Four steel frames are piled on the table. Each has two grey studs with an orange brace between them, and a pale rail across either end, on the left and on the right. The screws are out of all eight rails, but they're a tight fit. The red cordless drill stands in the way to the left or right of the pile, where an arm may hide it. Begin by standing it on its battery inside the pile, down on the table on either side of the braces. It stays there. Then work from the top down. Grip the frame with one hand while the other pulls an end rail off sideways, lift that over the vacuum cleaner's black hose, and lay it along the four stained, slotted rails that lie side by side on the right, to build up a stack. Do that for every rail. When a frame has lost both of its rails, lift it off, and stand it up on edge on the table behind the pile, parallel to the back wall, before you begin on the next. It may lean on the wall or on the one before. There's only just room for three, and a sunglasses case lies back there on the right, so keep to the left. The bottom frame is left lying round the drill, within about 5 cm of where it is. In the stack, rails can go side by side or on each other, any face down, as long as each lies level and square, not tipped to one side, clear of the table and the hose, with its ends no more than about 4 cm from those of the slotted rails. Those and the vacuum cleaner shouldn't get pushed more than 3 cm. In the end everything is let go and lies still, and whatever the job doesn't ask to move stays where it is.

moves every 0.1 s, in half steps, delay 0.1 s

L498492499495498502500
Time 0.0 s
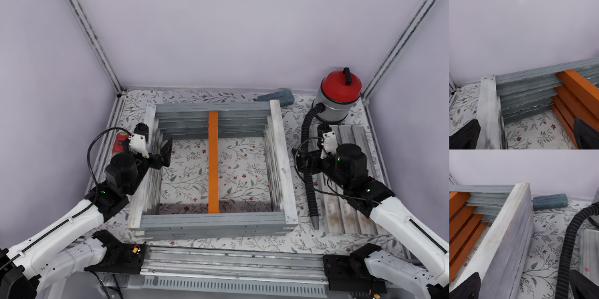C561 R564687357463545581593516533094 L445678362527519594596501473095

L494484499490498502500
L484462497477494502500
L477434498469490501500
L464430496457488502500
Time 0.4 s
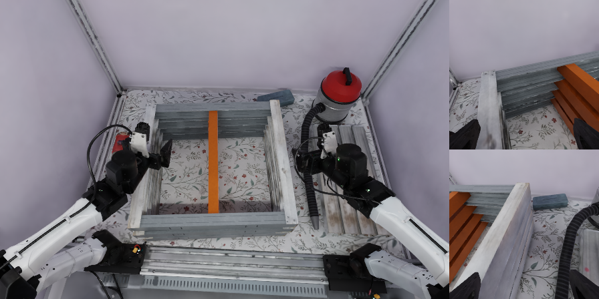C561 R564687357463545581593516533094 L445676362526526593596502473095

L448452493447486504500
L433494486438484510500
L429516478432486512500
L425526471432486512500
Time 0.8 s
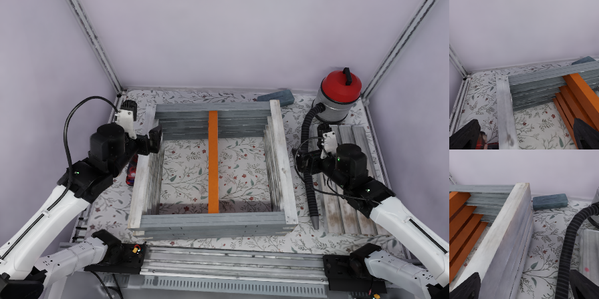C561 R564687357463545581593516533094 L439663363520542588598498479095

L420528469434486509500
L417530465437488508500
L422530463442490506500
L439524465454494505500
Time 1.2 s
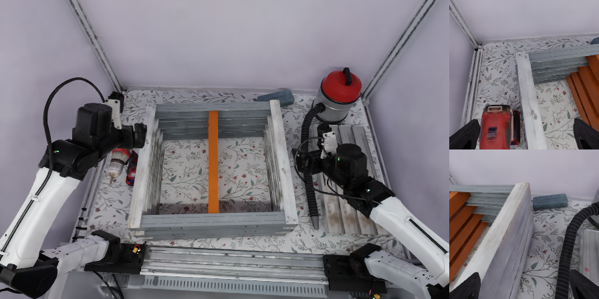C561 R564687357463545581593516533094 L427665362510567574599498489095

L454520467461498504500
L461514471467500504500
L464506479474500503500
L468502483479500503500
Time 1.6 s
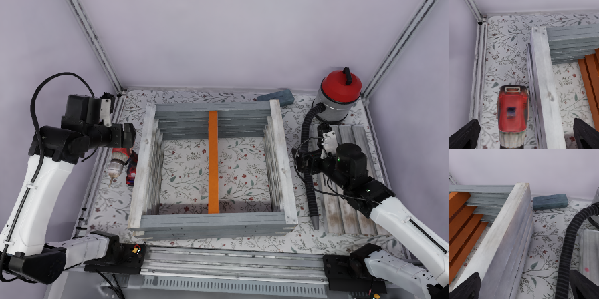C561 R564687357463545581593516533094 L419668359506580560600498493095

L472500485481500502500
L477498487486500502500
L478496490488498503500
L478496490488498503500
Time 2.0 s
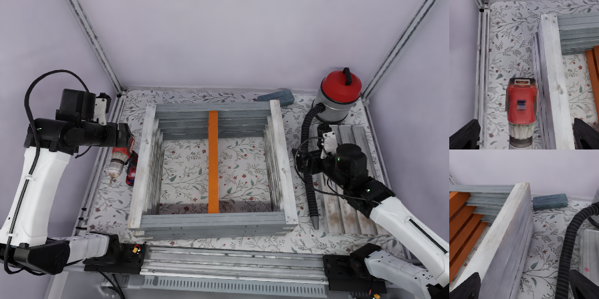C561 R564687357463545581593516533094 L416669358504585553600499494095

L476494491488498501500
L479494492491498500500
L486496491493500501500
L493494492
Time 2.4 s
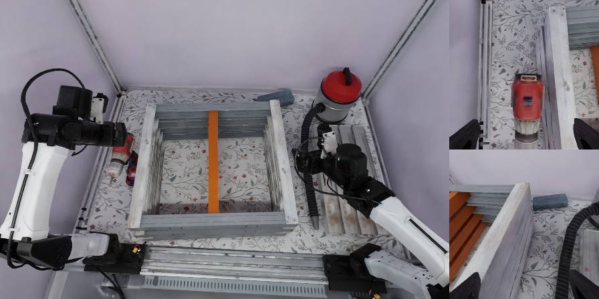C561 R564687357463545581593516533094 L413669357502588548600500495095

L494492495
L495492497
L495490497
L496492500
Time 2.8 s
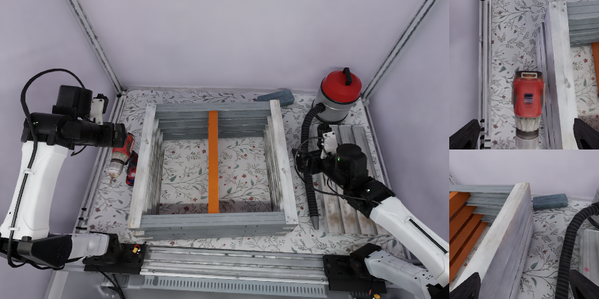C561 R564687357463545581593516533094 L413669357502588547600500495095

L496496500
hold
hold
hold
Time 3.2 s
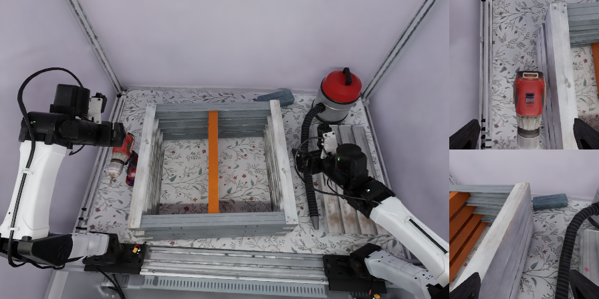C561 R564687357463545581593516533094 L412668357502588547600500495095

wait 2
L500504500507500499500
L502510501514500498500
L504524502528502498493
L505530503544504496493
L506528510557504496489
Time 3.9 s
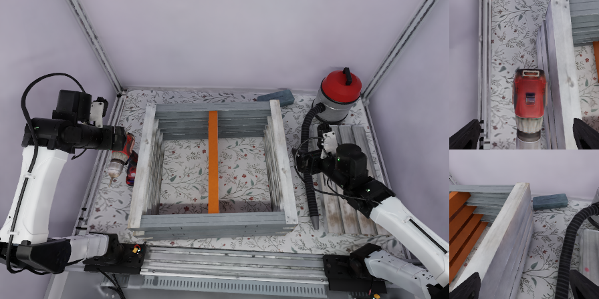C561 R564687357463545581593516533094 L412673355503587549600500494092

L509522522567506494493
L513526537562506494490
L515536547555506495493
L515540553534506498495
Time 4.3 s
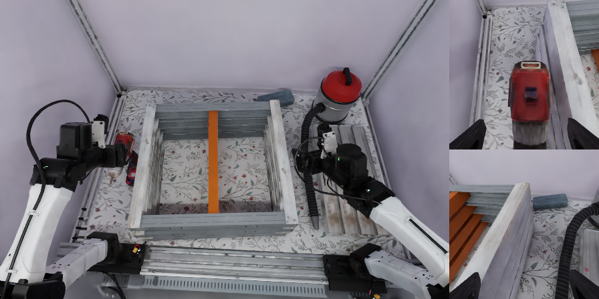C561 R564687357463545581593516533094 L412682353505574567600499493081

L514542555516504499500
L514532551504504500500
L514536542497504501500
L510528525
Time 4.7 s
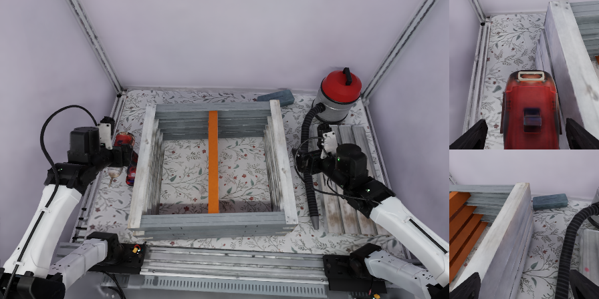C561 R564687357463545581593516533094 L413689359506571570600500492080

L509516513
L509504509504502500460
L510502507505502498460
L508504506504502500472
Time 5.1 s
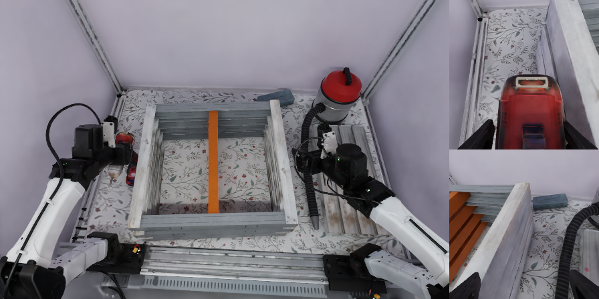C561 R564687357463545581593516533094 L414692361506573568600500491060

L505504504504500500481
L505504504504500500481
L504504506504500500481
L505478518514500498490
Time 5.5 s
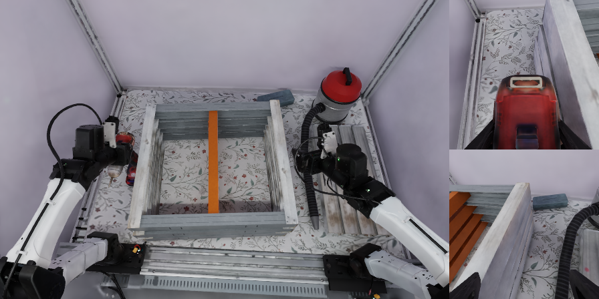C561 R564687357463545581593516533094 L414692361507573568600500490056

L505454531526500497490
L505430540535500496490
L506406549545500494490
L503402546542500495490
L497400543539500496490
L485392537532500497490
L472382531525500499490
L469378528522500499490
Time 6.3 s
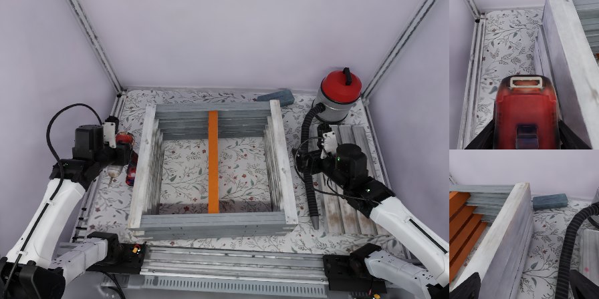C561 R564687357463545581593516533094 L414691361508573568599499490056

L472378522523498502490
L484382525530500501490
L492382532537502502490
L495382539542500500490
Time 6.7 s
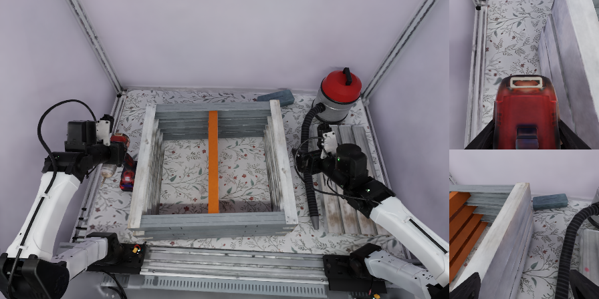C561 R564687357463545581593516533094 L410691359506579561600499491056

L496382542542500500490
L496382542543500498490
L496382542543500498490
L497384543545500499490
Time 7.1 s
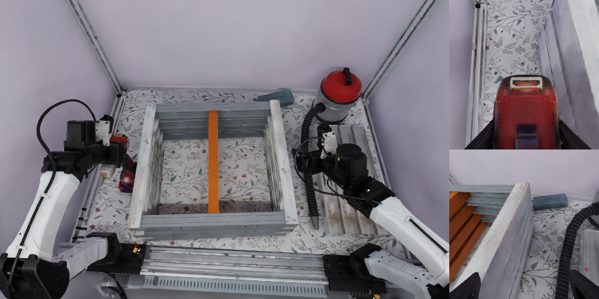C561 R564687357463545581593516533094 L410691358506580560600499491056

L500386547545500499490
L505396546543502498490
L504410539538502498490
L504430533534502498490
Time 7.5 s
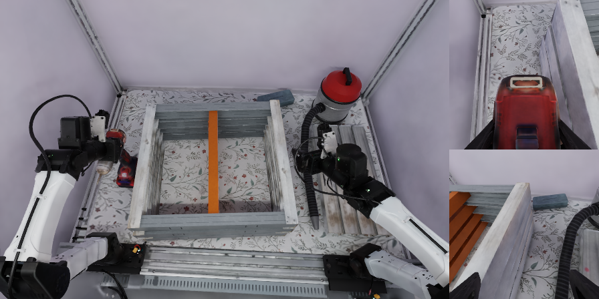C561 R564687357463545581593516533094 L409684360506576565600500491056

L502452528527500499490
L501468525521500499490
L501478525514500498490
L501480525513500500490
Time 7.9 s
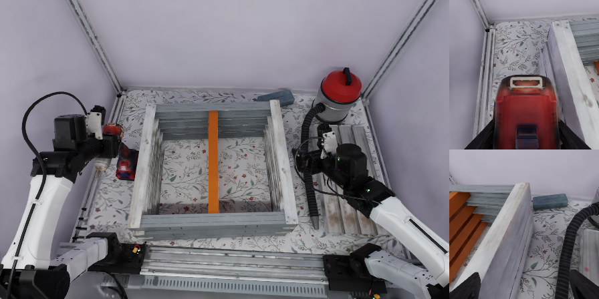C561 R564687357463545581593516533094 L409679361506571570600500491056

L501480525513500500490
L501480525513500500490
L501480525513500500490
R499496497500498500500 L498468523515500501490
R498492495500496500500 L496456522517500501490
R499490493501494498500 L490428522522500501490
R499486493501494498500 L483400518523502502490
R498482495503494499500 L483402518522502504490
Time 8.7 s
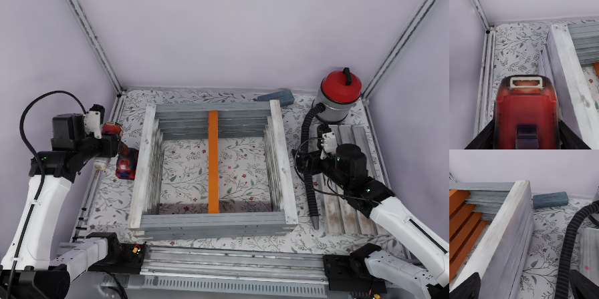C561 R563687357463547580593516533094 L409676361507570571600500491056

R498476495504494500500 L481396517524504505490
R498470495507492499500 L483404518522504506490
R499464493509492500500 L482408514517506506490
R500460491509490500500 L482406514517506506490
